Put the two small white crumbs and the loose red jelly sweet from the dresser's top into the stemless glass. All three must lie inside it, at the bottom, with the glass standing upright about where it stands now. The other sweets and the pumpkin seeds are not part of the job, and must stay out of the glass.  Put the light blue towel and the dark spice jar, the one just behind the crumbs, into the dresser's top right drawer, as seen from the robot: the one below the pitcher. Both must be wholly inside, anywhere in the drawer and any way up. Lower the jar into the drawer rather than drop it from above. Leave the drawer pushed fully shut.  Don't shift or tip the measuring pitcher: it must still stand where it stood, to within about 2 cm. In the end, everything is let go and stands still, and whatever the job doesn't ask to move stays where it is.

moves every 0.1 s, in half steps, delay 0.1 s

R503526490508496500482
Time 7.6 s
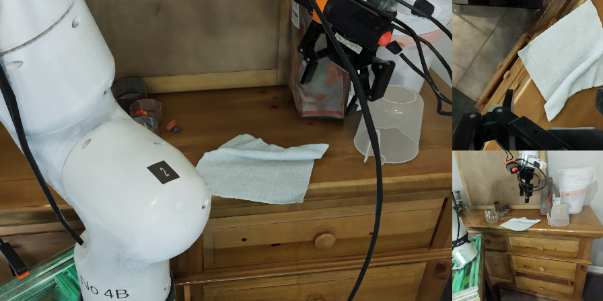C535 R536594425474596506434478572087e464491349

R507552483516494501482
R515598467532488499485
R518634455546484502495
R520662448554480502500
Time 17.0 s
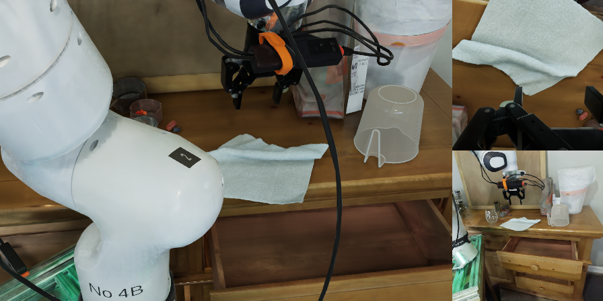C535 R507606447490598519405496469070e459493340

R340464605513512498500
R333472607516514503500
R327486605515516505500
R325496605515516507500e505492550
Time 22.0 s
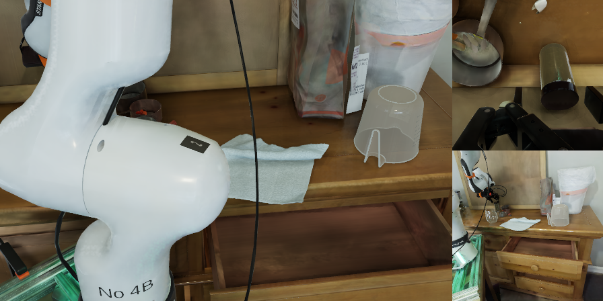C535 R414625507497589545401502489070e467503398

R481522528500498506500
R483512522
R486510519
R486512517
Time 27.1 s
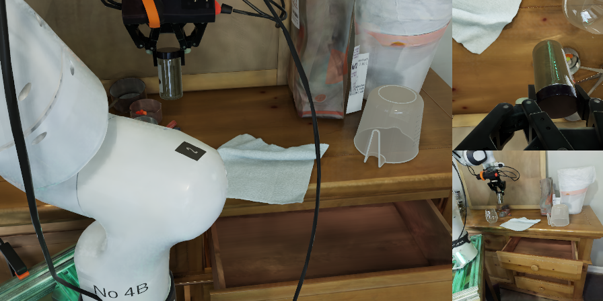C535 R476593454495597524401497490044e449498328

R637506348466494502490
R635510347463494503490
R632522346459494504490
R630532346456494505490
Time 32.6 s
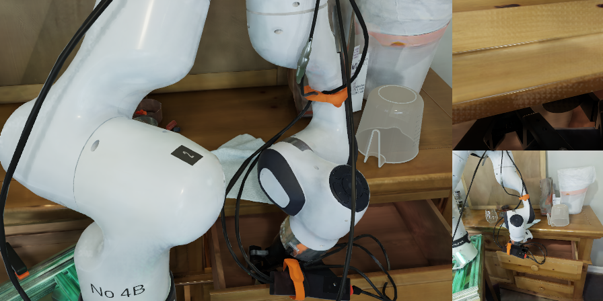C535 R518688416472591530404474489058e500519407

R511450485494498500500
R517406478492498500500
R522370477490500499500
R517336480487500494500
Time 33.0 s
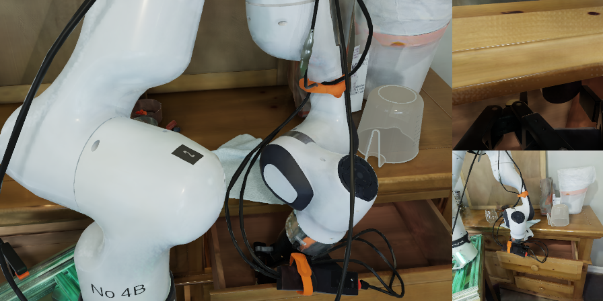C535 R521680413471592525404473488060e496512400

R508316481484500491500
R492300487479500487500
R480290490477500487500e380406180
R476280490472500483500e356440181
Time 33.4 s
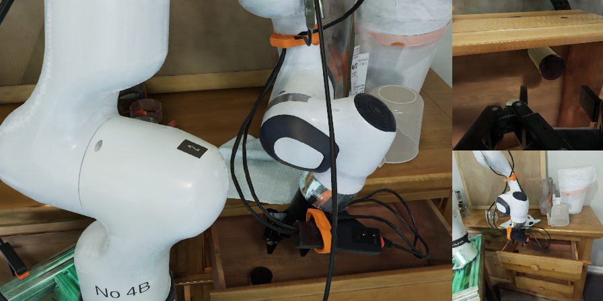C535 R523658410473595514404474487060e486498377

R481260486465498479500e335470197
R477242493456498474500e324494232
R476228495447498467500e329510277
R462246522462504461500e344526315
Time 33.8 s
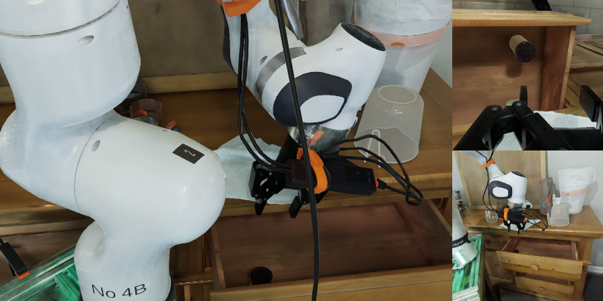C535 R517638413473596503405474484060e475492352

R449278551480508462500e378534359
R423344585499510470500
R406400607508508481500
R389444627510508488500
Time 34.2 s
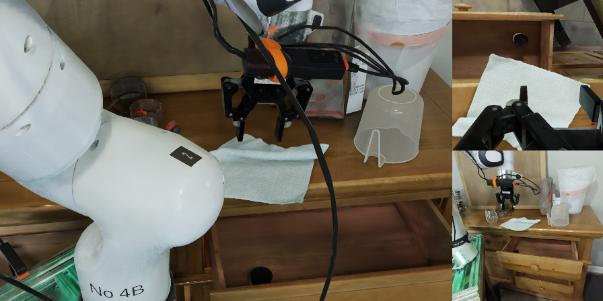C535 R507605423493600497401492486060e457496329

R379466640511506493500
R372482649513506493484
R367494651514504494484
R359508649507494498486
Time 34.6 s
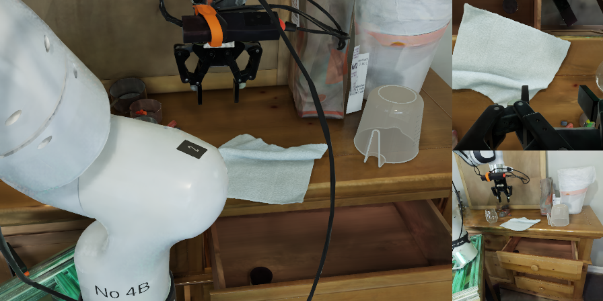C535 R491600439498600505401499487052e457497328

R352518645498482499500
R345532640492474504500
R339542640490470505500
R332554636487468507500
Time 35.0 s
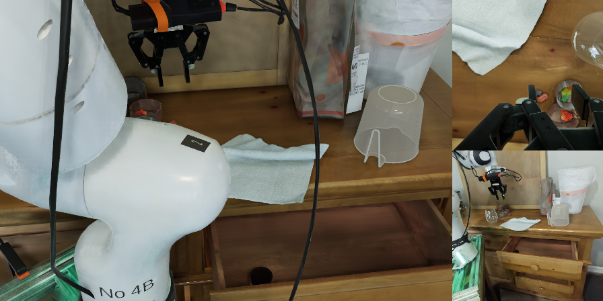C535 R468601458502600508403504474043e459493341

R329562633486468506500
R327570631486466504500
R330574629487466502500
R345590621489468503500
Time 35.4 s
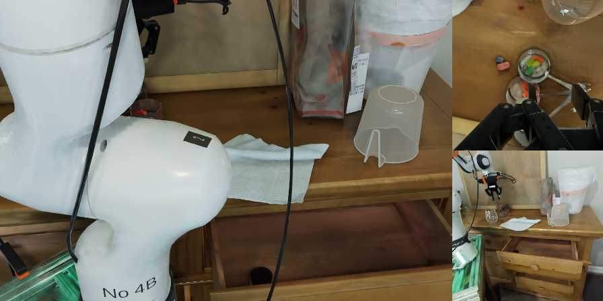C535 R444607473501600505410503457043e461492362

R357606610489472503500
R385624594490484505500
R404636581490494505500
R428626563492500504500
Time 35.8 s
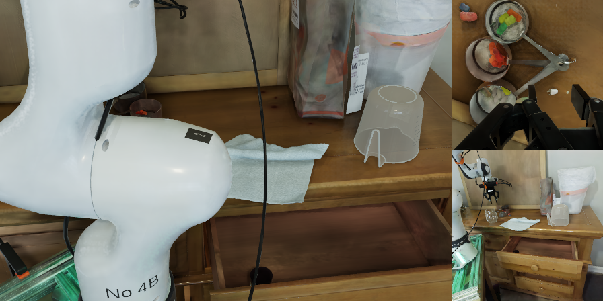C535 R427620484501600502416502446043e462496383

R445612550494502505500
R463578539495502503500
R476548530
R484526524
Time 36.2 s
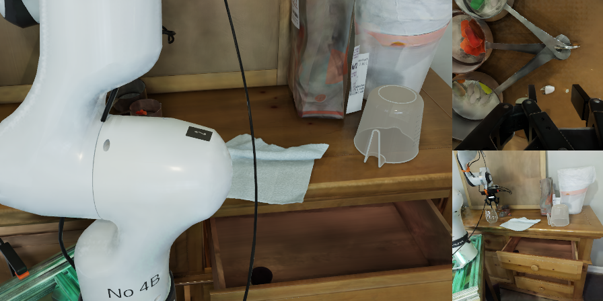C535 R422632488500600500416500445043e462502396

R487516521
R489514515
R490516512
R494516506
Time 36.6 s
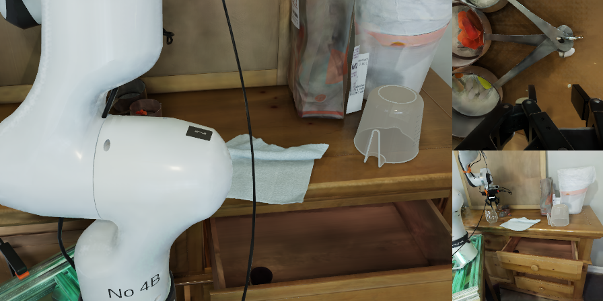C535 R421633490500600501416500446043e462503398

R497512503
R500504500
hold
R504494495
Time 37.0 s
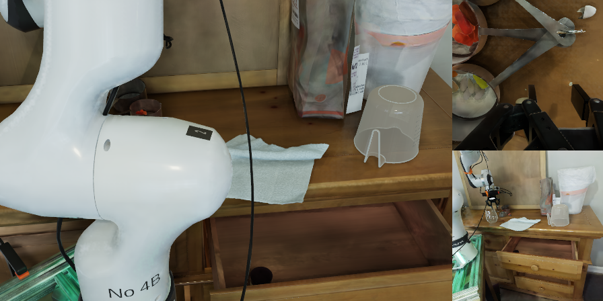C535 R420635491499600500416499447043e462505401

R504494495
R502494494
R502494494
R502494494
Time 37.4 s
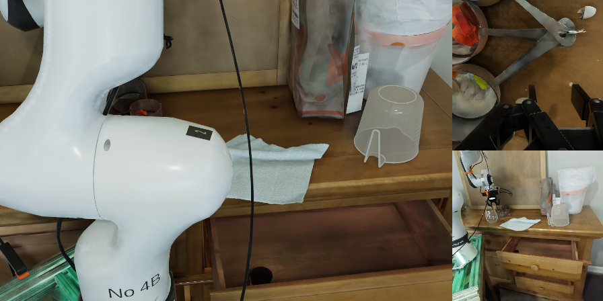C535 R420635491500600499416499446043e462505401

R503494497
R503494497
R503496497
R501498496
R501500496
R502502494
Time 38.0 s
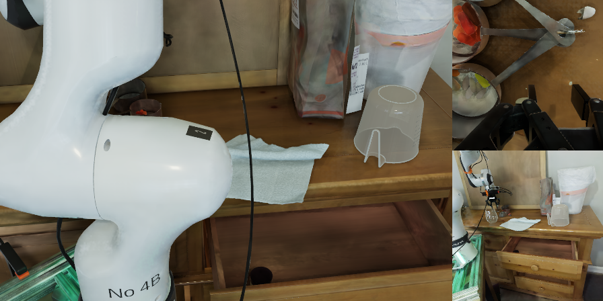C535 R420634491500600499416500446043e462504400

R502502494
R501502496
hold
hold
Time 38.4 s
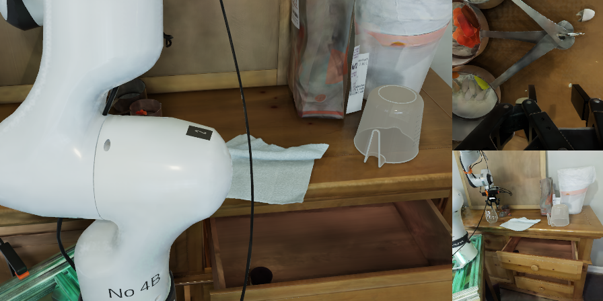C535 R420634490500600499416500446043e462504400

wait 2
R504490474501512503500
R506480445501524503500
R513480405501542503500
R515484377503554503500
